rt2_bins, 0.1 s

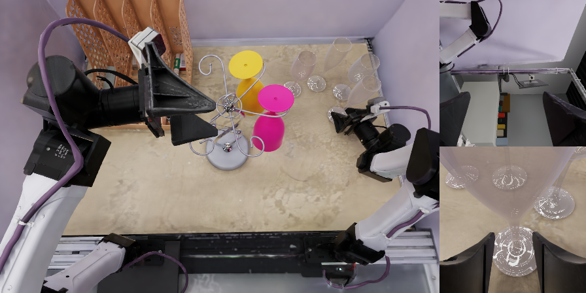R 438 -385 37, 93 32 -15, 32 -95 -4, 47. L 230 51 469, 12 -99 0, -2 0 100, 89. Camera 74 32 801, 31 1 -95, -2 -100 -1

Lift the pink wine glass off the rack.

0 128 128 128 128 128 128 122 128 128 128 128 128 128 0
